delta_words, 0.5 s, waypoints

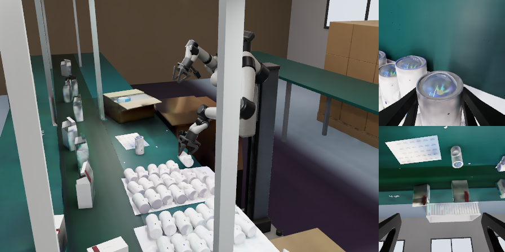R -72 468 2051, -54 81 -22, 33 -3 -94, 89. L -30 785 1714, -39 91 -17, 83 42 36, 47. Camera 853, 0 34 94, 100 0 0

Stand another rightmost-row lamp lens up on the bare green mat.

L left 70 up 35 away 83 tipaway 25 ccw 1 tipleft 12 close 13
